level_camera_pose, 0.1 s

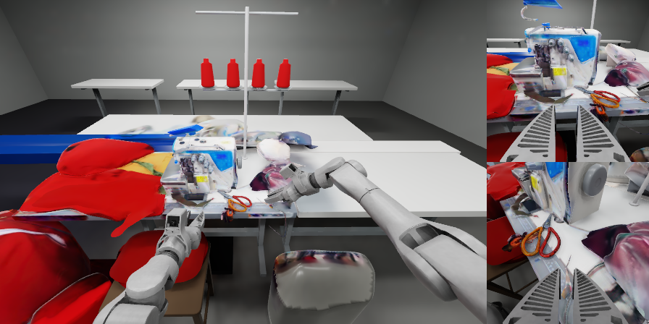R 120 608 644, -57 72 39, 57 0 82, 23. L -167 544 489, 3 38 93, 100 0 -4, 39. Base. Camera 651, 1 54 84, 100 -1 0
R530652411443572539557500582023 L458636372503538593600500496039 B500500500

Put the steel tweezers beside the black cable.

R530652411443572539556500583023 L458636372504538593600500496038
